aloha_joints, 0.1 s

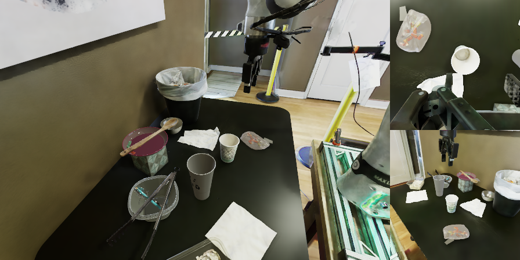R joints -6 -19 -7 -138 -1 118 -4, 421 -91 363, -2 4 -100, 14 99 3, 68. Camera 359 558 645, 32 -74 -60, -93 -38 -2
[-0.101, -0.334, -0.119, -2.416, -0.013, 2.065, -0.073, 0.77]

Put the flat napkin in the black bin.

[-0.083, -0.362, -0.078, -2.517, -0.002, 2.152, 0.013, 0.77]
